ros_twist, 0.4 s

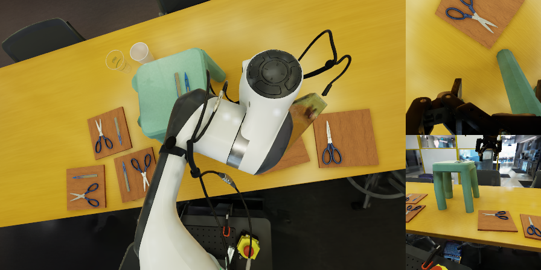R 577 -205 342, 3 4 -100, -77 64 0, 84. Camera 452 -196 965, 11 22 -97, 3 -98 -22

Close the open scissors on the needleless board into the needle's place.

twist: {linear: {x: -0.039, y: -0.125, z: -0.249}, angular: {x: 0.11, y: -0.04, z: 1.22}}
gripper: {position: 0.084}
